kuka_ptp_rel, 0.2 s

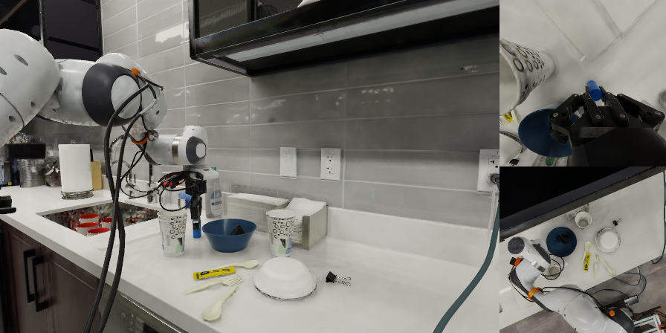R joints 20 44 8 -74 -7 119 74, 667 329 46, 0 0 -100, 69 73 0, 30. Camera 104 -437 345, 74 67 -10, 67 -74 -1

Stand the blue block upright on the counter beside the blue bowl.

PTP_REL {A1 0.00, A2 0.02, A3 0.00, A4 0.05, A5 0.00, A6 -0.03, A7 0.00}
GRIP(0.4)
